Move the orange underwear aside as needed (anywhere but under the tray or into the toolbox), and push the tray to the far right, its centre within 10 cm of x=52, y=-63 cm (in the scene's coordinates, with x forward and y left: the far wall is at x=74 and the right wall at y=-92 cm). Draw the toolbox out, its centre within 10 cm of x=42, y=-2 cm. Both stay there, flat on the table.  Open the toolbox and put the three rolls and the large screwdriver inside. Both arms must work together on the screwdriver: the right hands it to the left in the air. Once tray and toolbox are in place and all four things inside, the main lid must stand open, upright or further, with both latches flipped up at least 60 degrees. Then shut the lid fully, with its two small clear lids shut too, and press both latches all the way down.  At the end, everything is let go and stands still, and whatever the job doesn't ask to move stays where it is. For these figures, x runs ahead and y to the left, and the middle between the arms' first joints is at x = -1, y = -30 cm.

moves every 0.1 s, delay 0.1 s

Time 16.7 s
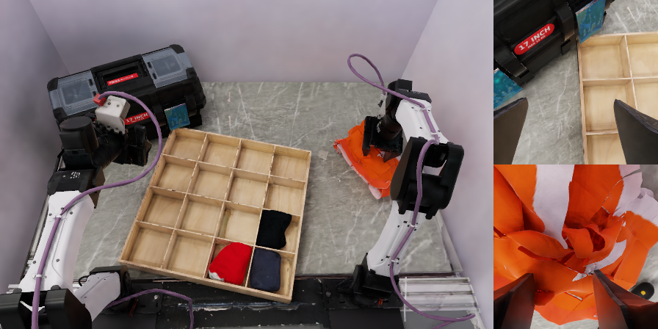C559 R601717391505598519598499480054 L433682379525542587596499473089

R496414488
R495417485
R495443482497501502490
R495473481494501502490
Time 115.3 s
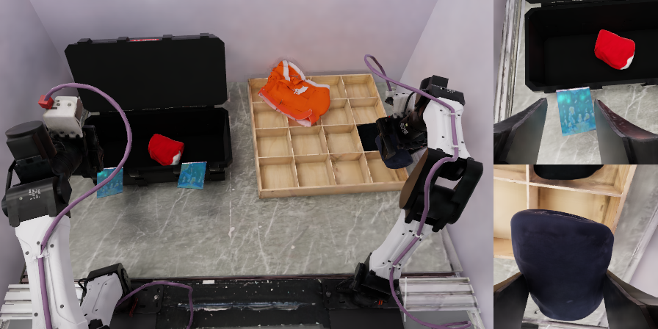C559 R610708386493596526597501524071 L416665359498549587600500502049

R426478507505505501500
R414473506506505501500
R417472503506509500500
R423475503505512500500
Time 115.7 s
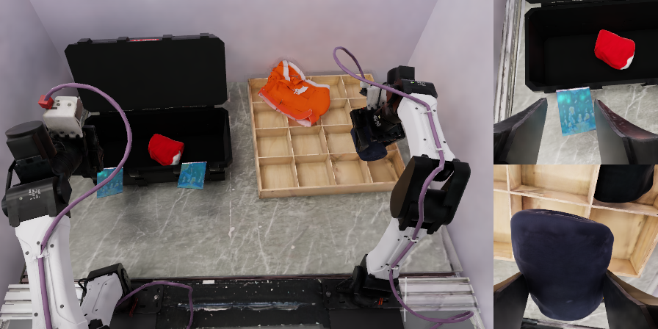C559 R588701389491595530597502525071 L416665359498549587600500502049

R426477504505513500500
R426473506506513500500
R427474507505513500500
R427478507504513499500
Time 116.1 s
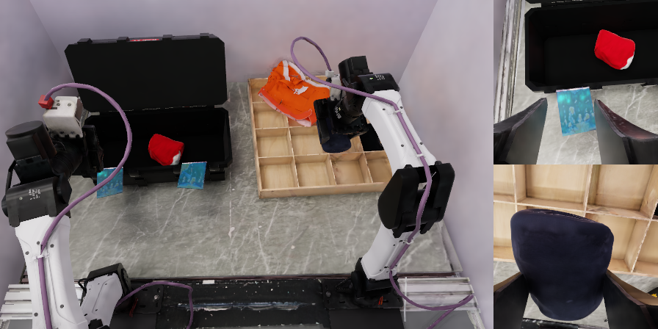C559 R561693390491593537598502520071 L416665359498549587600500502049

R427488509503513498500
R428498508502513497500
R429502509508511498500
R429502512516510499500
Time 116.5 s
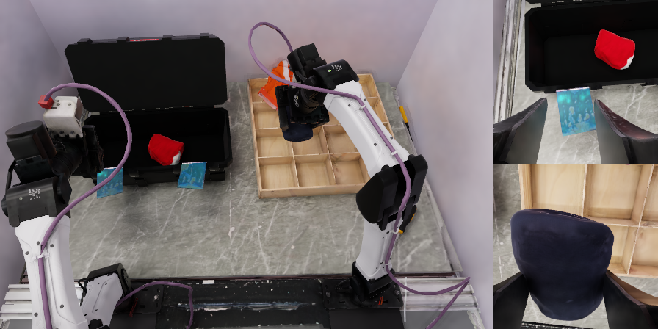C559 R535685393490590543599503515071 L416665359498549587600500502049

R429503516522508499500
R424500526527507500500
R420503533530506501500
R418503537531507502500
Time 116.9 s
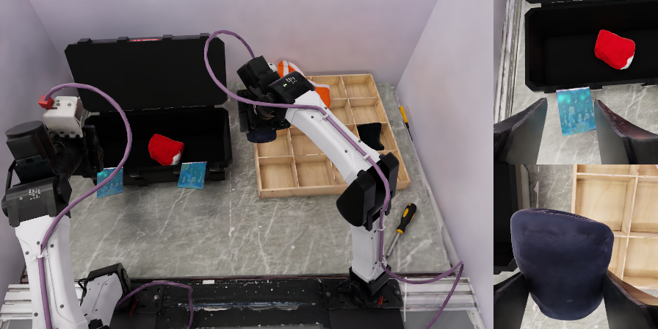C559 R511686392491582556599501515071 L416665359498549587600500502049

R419501537533506503500
R419496537534506504500
R432501534530506504500
R443508531525507504500
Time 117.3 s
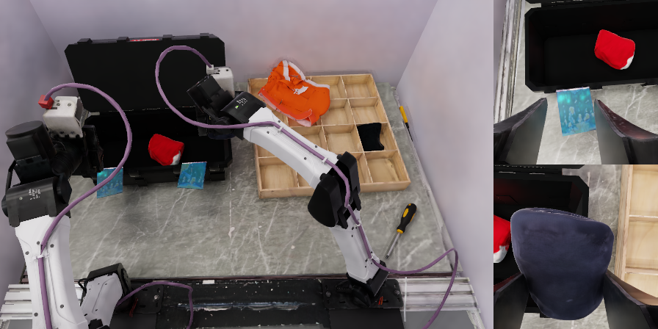C559 R484690398488566574599499516071 L416665359498549587600500502049

R464525527514507502500
R478539523505506500500
R490550520498506499500
R496557516495505499500
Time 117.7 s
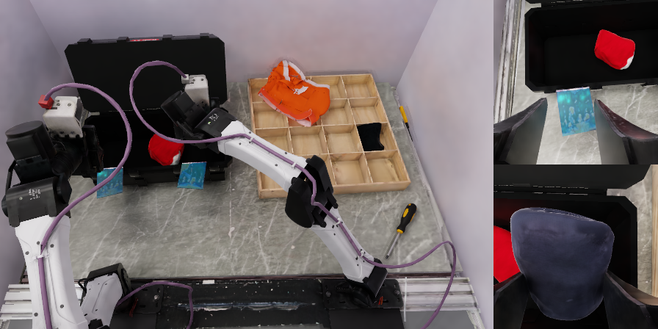C559 R471698402488558580599500515071 L416665359498549587600500502049

R499555513493504499500
R501552511491503500500
R500547510492503500500
R500544508493502500500
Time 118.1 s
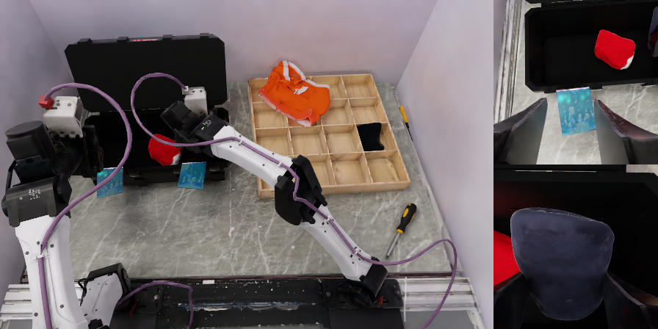C559 R469714405491564576599499512071 L416665359498549587600500502049

R502540506494502499500
R502538504494501499500
R503527505496501499500
R503518505
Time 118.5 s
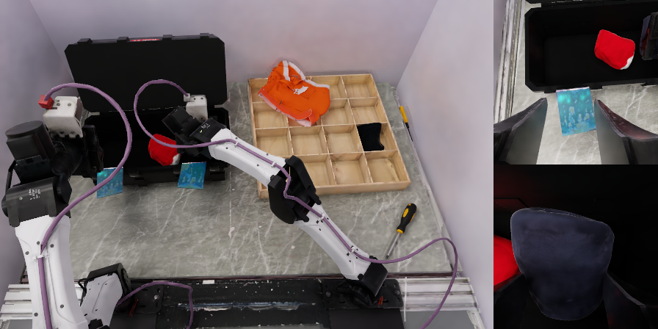C559 R469724405491570571599500512071 L416665359498549587600500502049

R504510505500502499516
R503506506501502500516
R504506506501502500513
R504506506
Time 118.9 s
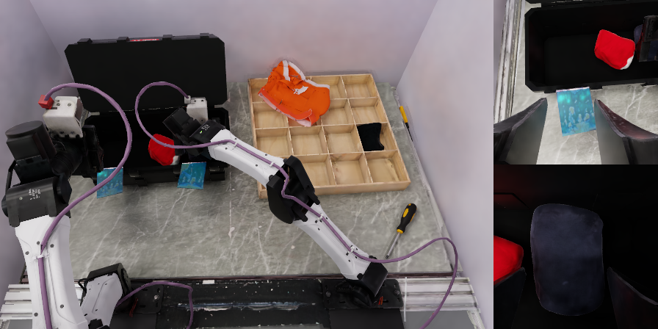C559 R469726405491571570599500512085 L416665359498549587600500502049

R504506505
R503506504
R503507502
R502507500
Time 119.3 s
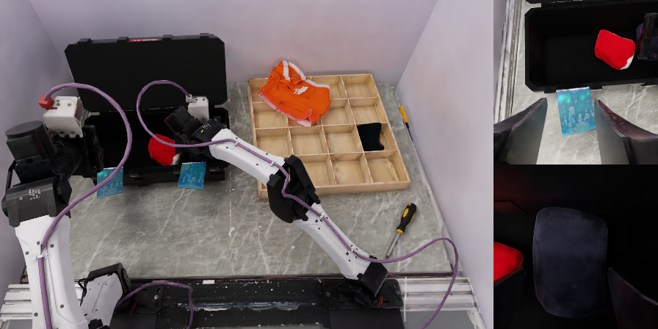C559 R469726406491570571599501511086 L416665359498549587600500502049

R502506500
R502504500
R502503500
R502503500
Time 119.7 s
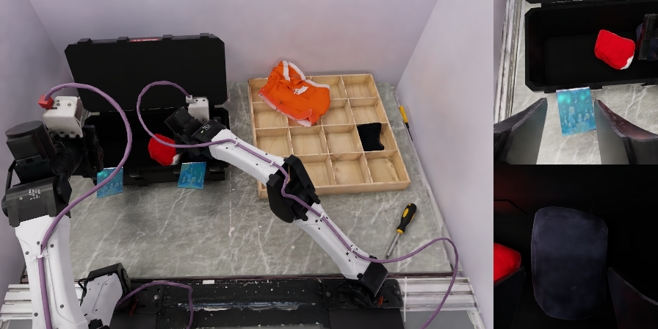C559 R469727406492570571599501511086 L416665359498549587600500502049

R501502500
hold
hold
R500498500
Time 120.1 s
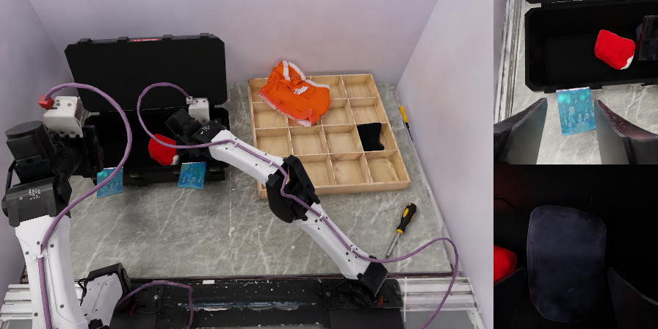C559 R470728406493570571599500510086 L416665359498549587600500502049

R499496500
R499496500
R499495500
R499496500
R500477499504500500500
R500459498507500501500
R501438497511500501500
R502418495515499502500
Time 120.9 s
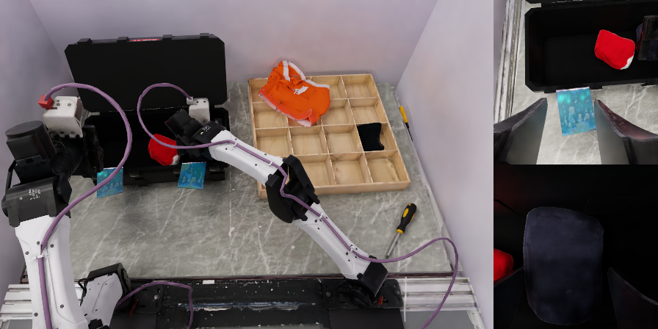C559 R471728407495569572600498509086 L416665359498549587600500502049

R503399493518498503500
R503390491520498503500
R511398490517498504500
R523415488512498502500
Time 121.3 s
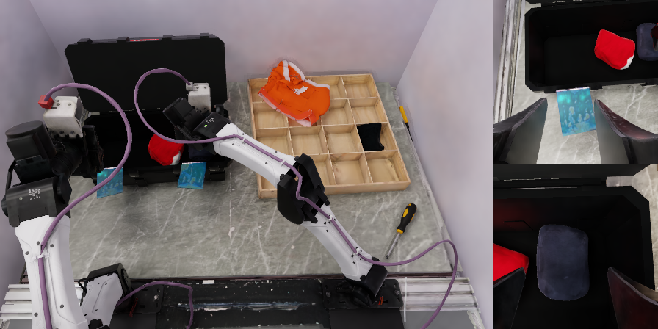C559 R472706406494559581600500508086 L416665359498549587600500502049

R549443485498498499500
R565461482488498498500
R583475482479499498500
R594486479473499497500
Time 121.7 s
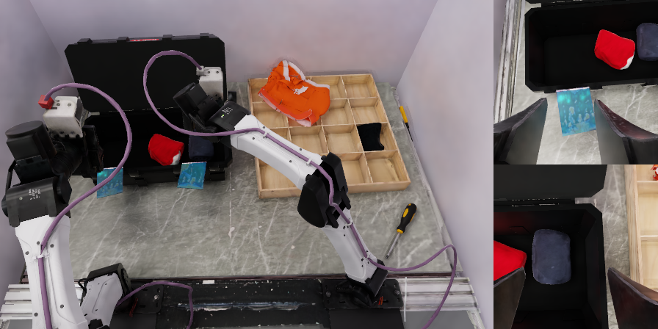C559 R484689403494558581600500507086 L416665359498549587600500502049

R594493472470497498500
R589498466468495498500
R585502465466493499500
R583504467466493499500
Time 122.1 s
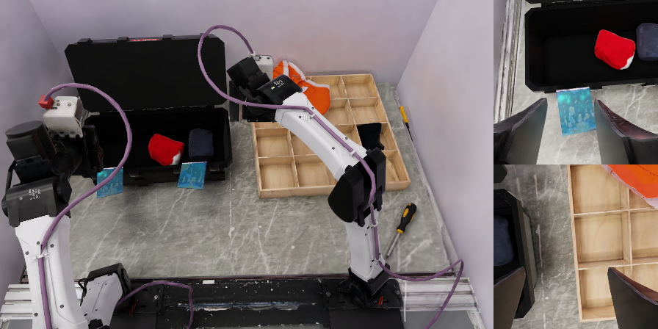C559 R514686402500576566600499501086 L416665359498549587600500502049

R583507473471492500500
R581504479479491501500
R578503488486490502500
R576503494491490503500
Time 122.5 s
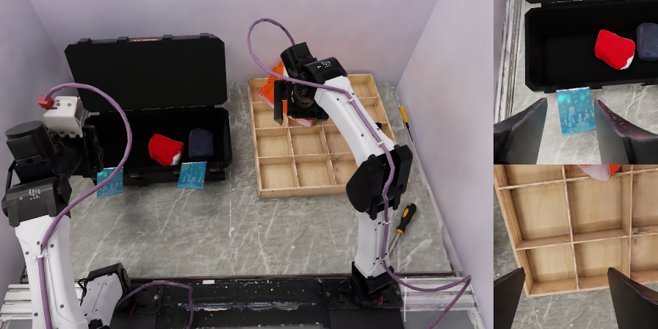C559 R543691401504590544600497498086 L416665359498549587600500502049

R574505503494489503500
R573510509496489503500
R572512515497489503500
R571516520497489503500
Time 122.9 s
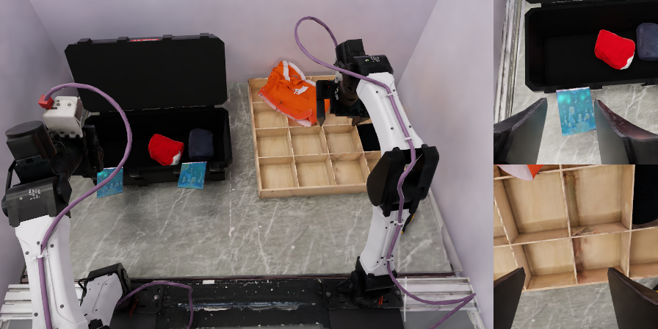C559 R571693403504593538600496498086 L416665359498549587600500502049

R569522523496489503500
R567523525496489503500
R555525519496489503500
R543526514496489504500
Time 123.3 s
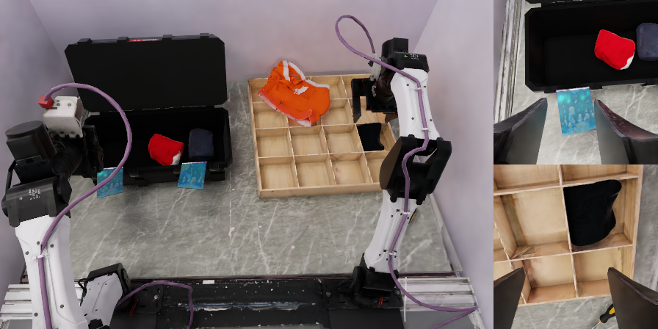C559 R598699411505593535600495499086 L416665359498549587600500502049

R523534506495489505500
R509539503494490506500
R498545501494492506500
R493550501495493506500
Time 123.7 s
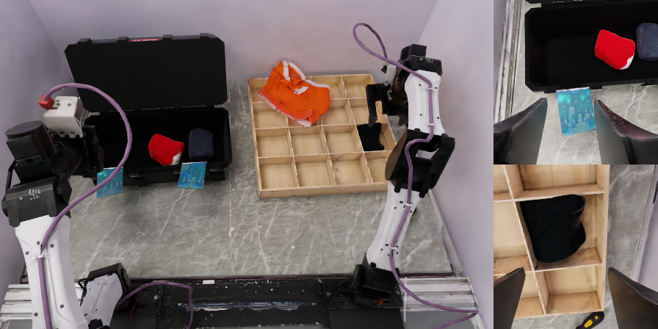C559 R609709414504595530600495503086 L416665359498549587600500502049

R491539501496494506500
R492524502499495505500
R493509505501495504500
R492503503502496504500
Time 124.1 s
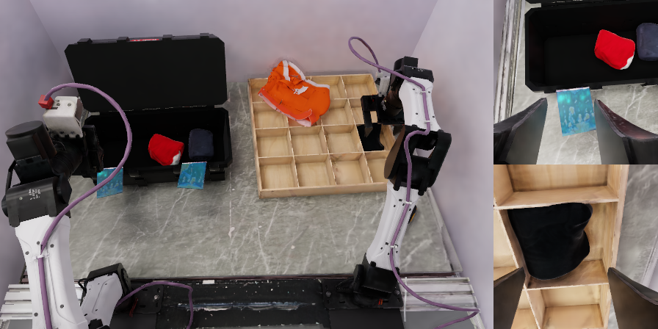C559 R609719414502597526600496505086 L416665359498549587600500502049

R492503501501496505500
R492503500501496505500
R492502499500496504500
R494501499500497503500
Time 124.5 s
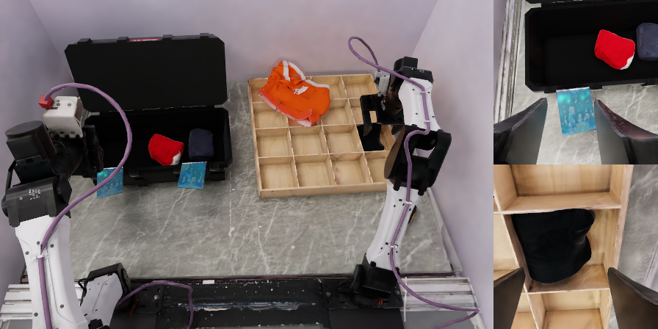C559 R608720414500596527600498506086 L416665359498549587600500502049

R497498499
R498498499
hold
R500498499
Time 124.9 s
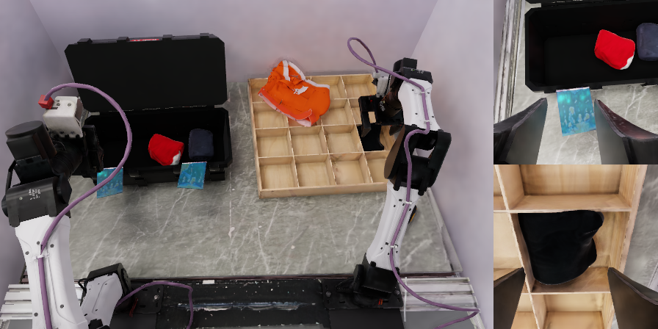C559 R607720414497596527600501509086 L416665359498549587600500502049

R501498499
R501498499
R501498499
R501497500
R501497500
R501497500
R503498498
R505499495
R505499495
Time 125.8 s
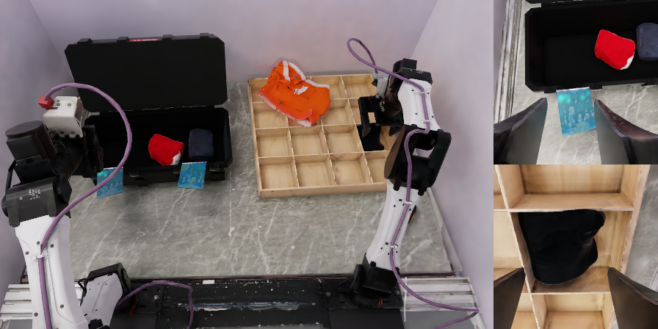C559 R607721414497597526600501509086 L416665359498549587600500502049

R505496498
R504496502504501498500
R503501504504500498500
R503506503503500498500
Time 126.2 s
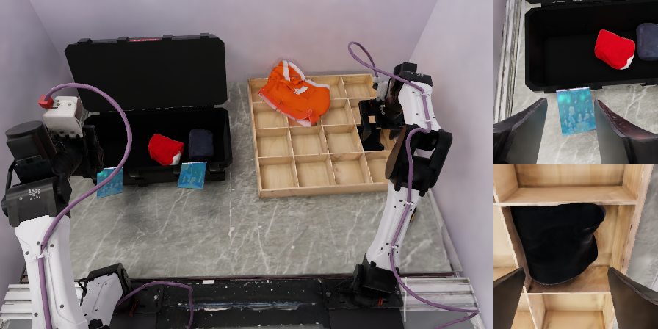C559 R608723412497597524600501508086 L416665359498549587600500502049

R503508505503500498500
R503509505503500498500
R503511505503500499500
R502506505503500499500
